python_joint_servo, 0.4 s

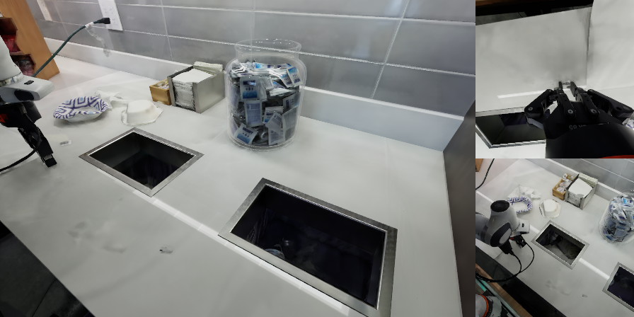R joints -5 -8 24 -163 7 156 16, 348 110 13, 0 0 -100, 7 100 0, 26. Camera 245 -575 381, 64 46 -61, 58 -82 -1
arm.servo_j([-0.090, -0.143, 0.426, -2.840, 0.123, 2.727, 0.281])
arm.gripper.move(0.026)

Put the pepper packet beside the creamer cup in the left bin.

arm.servo_j([-0.122, -0.206, 0.331, -2.724, 0.110, 2.542, 0.107])
arm.gripper.move(0.000)
